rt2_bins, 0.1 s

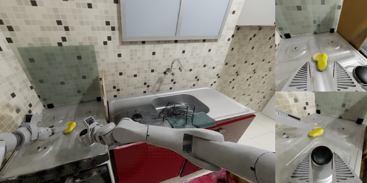R 507 344 48, 50 63 -60, 79 -61 1, 66. L 519 503 96, 81 1 -59, 1 -100 1, 77. Base. Camera 48 25 616, 87 1 -50, 1 -100 0

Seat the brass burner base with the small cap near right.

0 128 128 128 128 129 128 163 128 128 128 128 128 128 89 128 128 128
